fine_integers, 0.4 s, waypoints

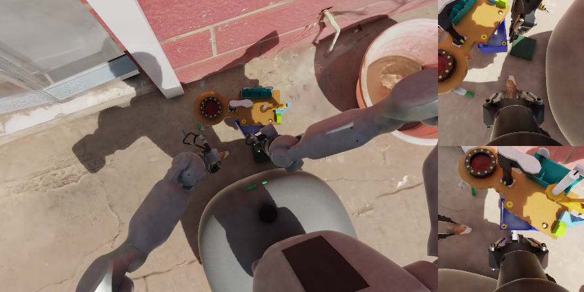R 352 -74 81, 26 7 -96, 27 -96 0, 15. L 325 100 85, 3 -31 -95, -99 -17 2, 29. Camera 312 99 1142, 5 -2 -100, -32 -95 0
35192,-7408,8068,-30507,-4180,-4209,1499,32468,10027,8537,22179,-18679,3327,2877

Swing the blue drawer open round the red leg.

33727,-9074,8154,-29251,-8309,-4057,0,32444,10044,8517,22177,-18693,3332,0
